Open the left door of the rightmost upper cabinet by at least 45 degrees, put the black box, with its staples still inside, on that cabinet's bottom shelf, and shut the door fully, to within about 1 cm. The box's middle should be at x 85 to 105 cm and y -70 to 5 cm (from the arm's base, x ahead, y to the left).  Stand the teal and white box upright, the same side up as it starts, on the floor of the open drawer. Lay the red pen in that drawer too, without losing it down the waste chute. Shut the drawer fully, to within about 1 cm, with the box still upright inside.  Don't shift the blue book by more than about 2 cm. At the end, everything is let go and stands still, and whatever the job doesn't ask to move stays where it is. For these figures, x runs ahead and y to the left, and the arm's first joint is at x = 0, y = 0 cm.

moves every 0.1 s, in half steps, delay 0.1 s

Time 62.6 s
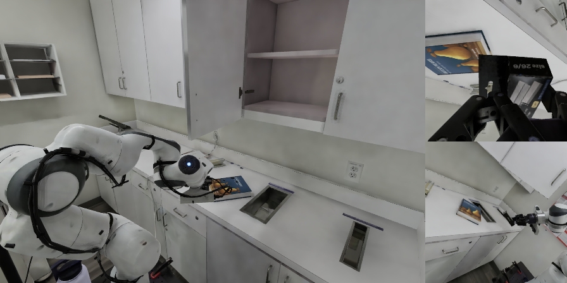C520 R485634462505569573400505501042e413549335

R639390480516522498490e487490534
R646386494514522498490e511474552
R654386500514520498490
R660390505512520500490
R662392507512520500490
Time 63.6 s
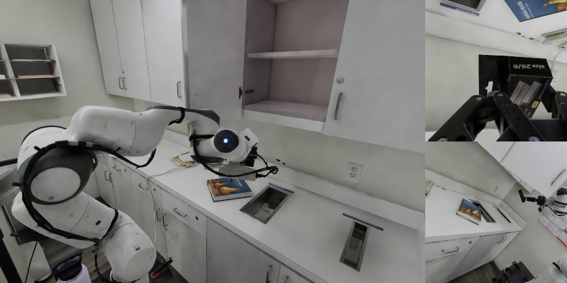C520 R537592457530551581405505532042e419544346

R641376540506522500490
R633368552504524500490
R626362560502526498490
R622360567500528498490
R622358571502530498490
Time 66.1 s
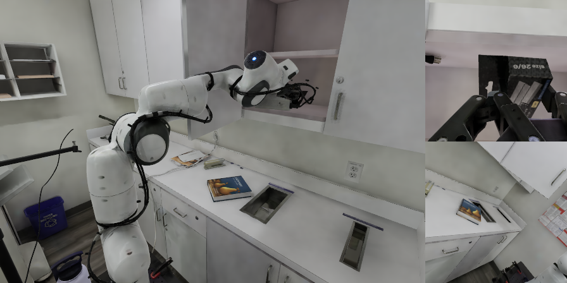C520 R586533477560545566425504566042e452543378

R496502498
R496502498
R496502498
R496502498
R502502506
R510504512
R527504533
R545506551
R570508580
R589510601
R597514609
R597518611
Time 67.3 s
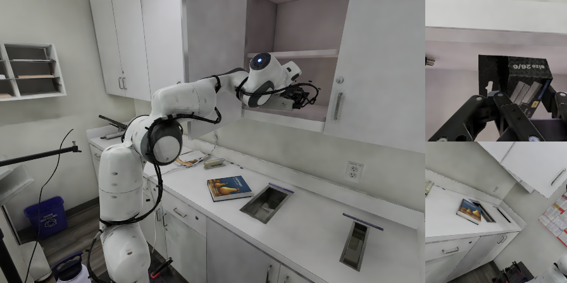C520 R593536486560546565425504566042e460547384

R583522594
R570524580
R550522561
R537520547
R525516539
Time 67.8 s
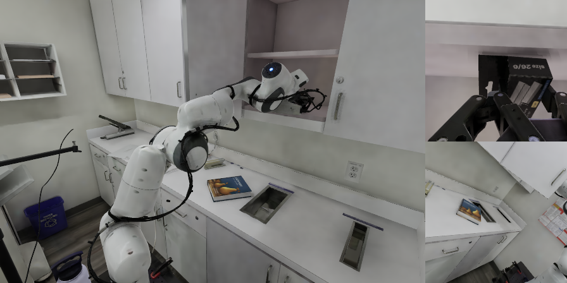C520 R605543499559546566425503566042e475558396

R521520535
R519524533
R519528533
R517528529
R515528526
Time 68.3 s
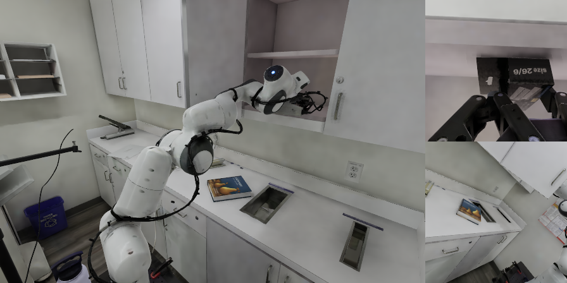C520 R608544502560545567425503566042e478562398

R511526522
R509524520
R507522518498500498523
R506522516498500498524
R506522516498500498524
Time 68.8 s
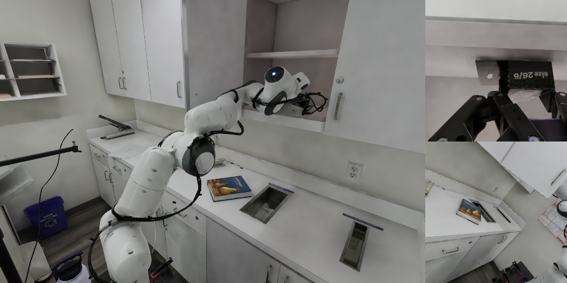C520 R609545503560545567425503566046e480563400

R506518514498500498517
R504504510500500498507
R502492502
R502488498
R500490496
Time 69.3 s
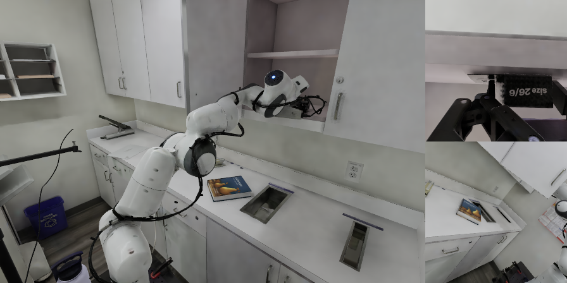C520 R609548505560545566424504565065e480565401

R500494498
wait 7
R498498498
R496492496
R484486484500500500510
R475478471500500500510
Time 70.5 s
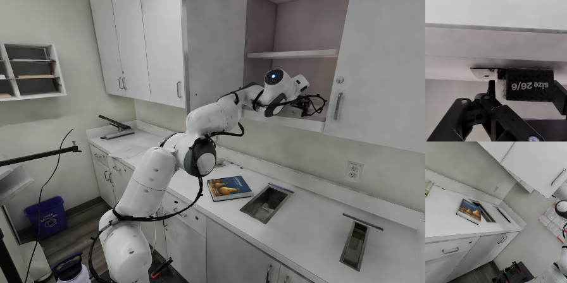C520 R610547505560545566425504566066e480564401

R451476447500500500512
R430478424
R407496395496500504505
R388516373494500506500
R386550357490506508496
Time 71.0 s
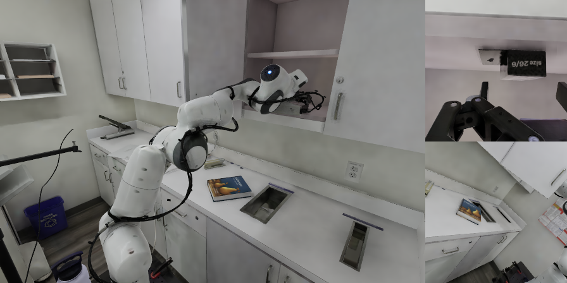C520 R604540497562542566426504567080e472556394

R390580349488512510500
R410614351484522514488
R430638354480530515492
R456656361475538517484
R474662367475544517490
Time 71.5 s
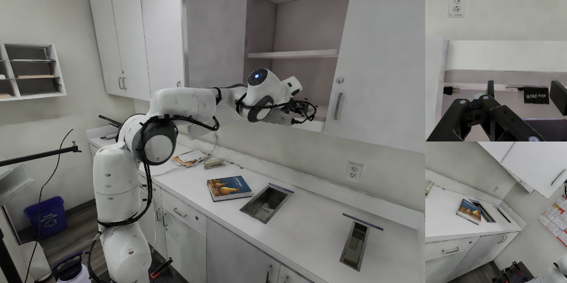C520 R595552473567550555434504575067e455544380

R486662372475548517482
R494658376477550517490
R483644385480546515483
R469632393482542515492
R434610412488530512486
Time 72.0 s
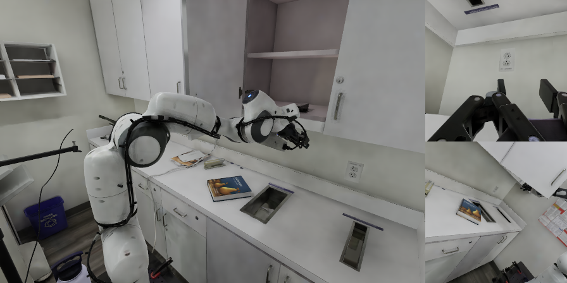C520 R598581451573564525460511591042e450542375

R404592425492522508493
R360568444498510500488
R327552457502500496495
R299540468506492490490
R283536470508486488495
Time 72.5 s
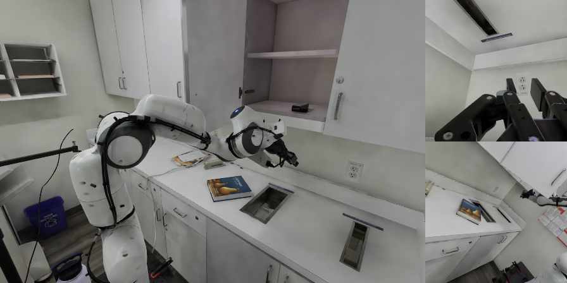C520 R584596443573566517469511594025e440541369

R277536468510486486489
R277540466510484486494
R279542464510486486490
R283542464508486484495
R285542466508486484491
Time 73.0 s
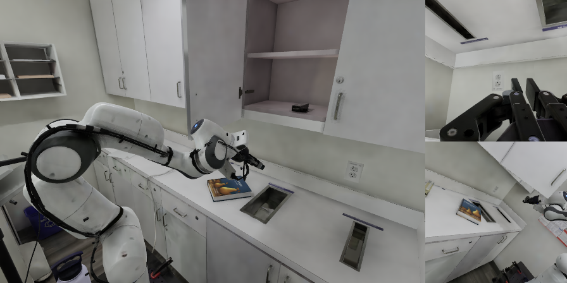C520 R549600443575559531459504591011e413544356

R287540468508488484495
R294534484508492488493
R304526496506498492500
R321512517500510500500e425618376
R339500533496520506500e465582405
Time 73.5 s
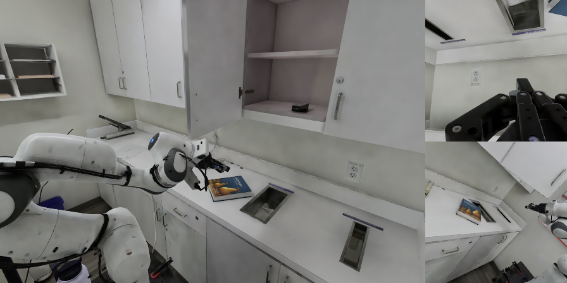C520 R514603445575552541452501588001e389559339

R356484560492530512500
R372472582489536518500
R387462601485538522498
R399460615483540526498
R429456620485536524498
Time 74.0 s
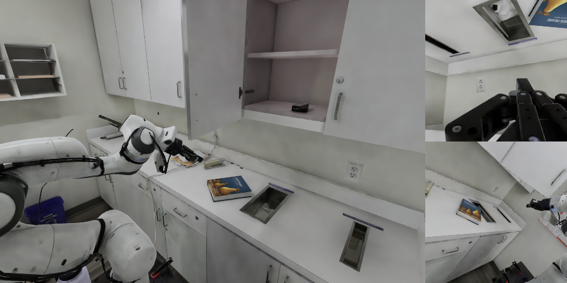C520 R486597458576559527467499594001e387564332

R459448619485534518498
R507432610490528510498
R537418599494524502498
R568402586498520492498
R586392574501516482498
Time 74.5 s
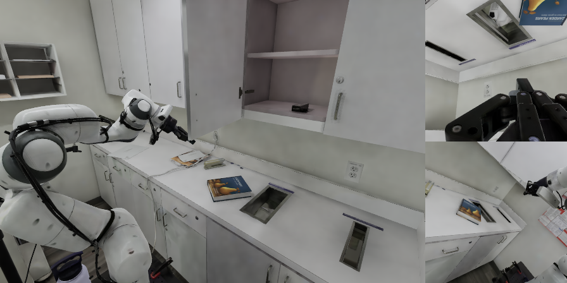C520 R480583479575565515481500598001e394551354

R584400560501514480498
R575414550499512480498
R553438534496510484498
R535458523496508488498
R520478511496508490498
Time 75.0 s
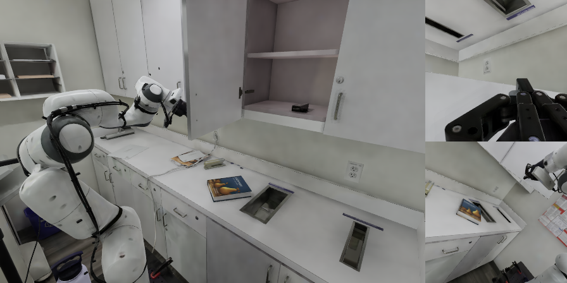C520 R493565490581557514485497599001e402546368

R508492500494508492498
R502500494494506494498
R502504492492506494498
R502504490492506494498
R502504490492506494498
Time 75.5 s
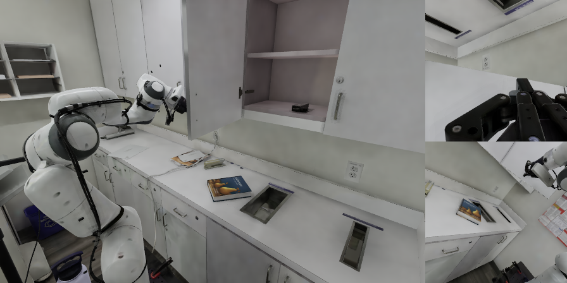C520 R495562492582556513486497599001e404546370

R502504494494506494498
R502502496496504496498
R502500496
hold
hold
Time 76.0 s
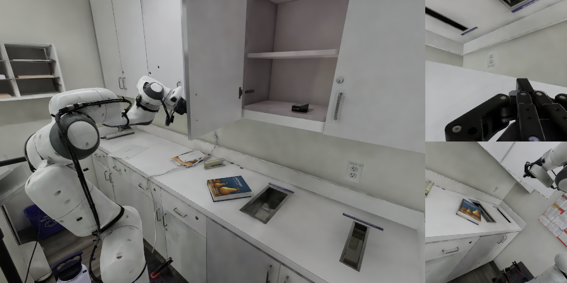C520 R495563491583554510488500599001e403546371

hold
R502500498
R504500496
R512500490
R520500485
R533500477
R543502469
R561504460500492498498
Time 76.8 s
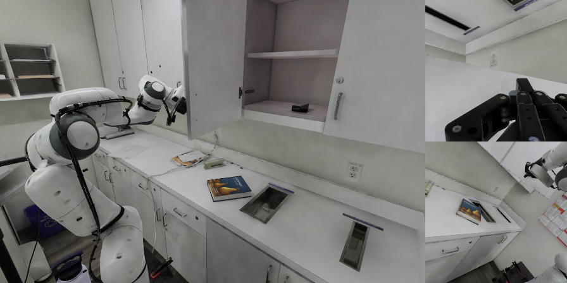C520 R498562489583555508491500600001e404546371

R573506454500488498498
R592506445498486498498
R610508431498486496498
R636508428498484496498
R652508428498484496498
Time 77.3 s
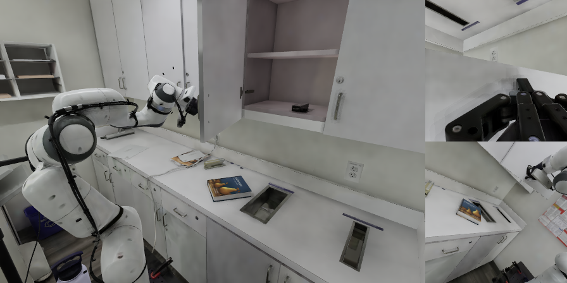C520 R512562483583554513486499599001e405545369

R660508443498482496498
R661510457498482496498
R663512483498482496498
R660514503498482496498
R659512527498480498498
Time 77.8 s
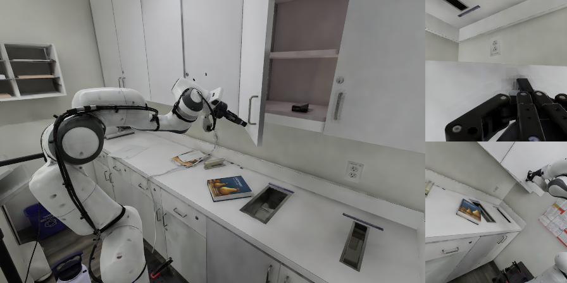C520 R541562473584552519479499598001e414543369

R659508545500480498498
R654504560500480498498
R650504570502480498498
R636502576502480498498
R622502577502482498498
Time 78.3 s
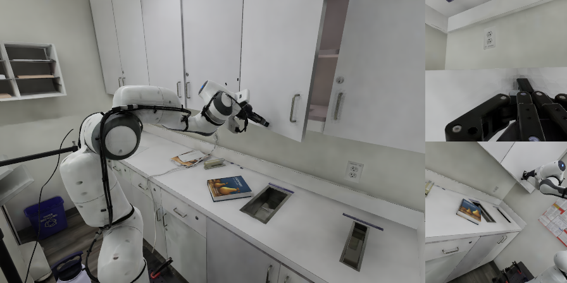C520 R567563478583551525471500596001e434541376

R596502573502484498498
R576500568502486498498
R550500559500486498498
R531500553500488498498
R515500546500490498498
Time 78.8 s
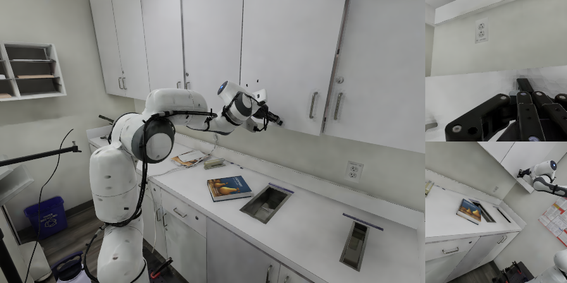C520 R583563486581550529467499594001e452543381

R505502538500492498498
R499504532498492498498
R497506528498492498498
R495508526498492500498
R495508524498494500498
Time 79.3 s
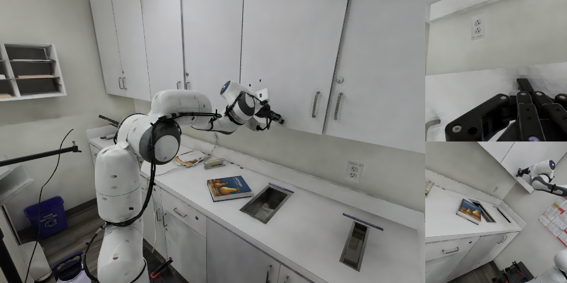C520 R585562488581549530466499594001e455544382

R493508524498494500498
R495508522498494500498
R498506516
R500506514
R498506514
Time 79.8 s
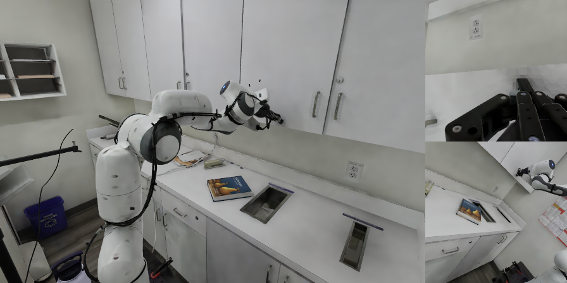C520 R585562489581550531464500593001e456545382

R498506514
R498506514
R498506514
R498506514
R498506514
R498506514
R498506514
R488506510502496500514
R476506505502496500511
R444504494502496500540
R412502492502494500530
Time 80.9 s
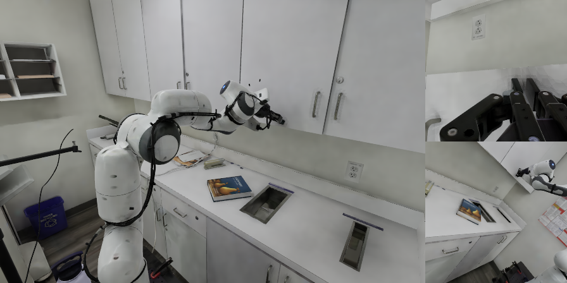C520 R584562488581549530464501593014e454544381

R391502473502496502540
R379502451502500502540
R396504441502502502540
R414508440502504502540
R443512448502504502534
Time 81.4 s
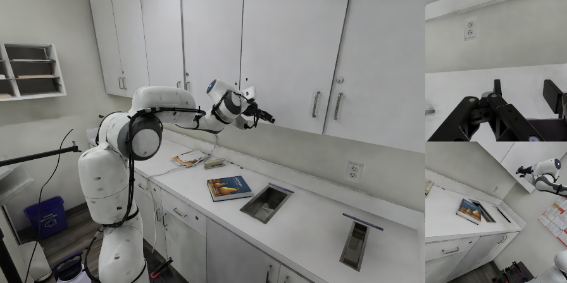C520 R569560489581549533461501592058e443542378

R465516459502502502525
R481516467502502504515
R487516474504502504505
R489514478
R489512480
